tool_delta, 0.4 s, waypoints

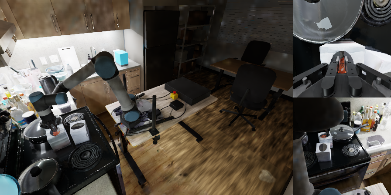R -675 747 690, 1 100 0, 80 -1 60, 12. Camera 885, 0 56 83, 100 0 0

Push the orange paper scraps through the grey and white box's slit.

R498499476501500500540
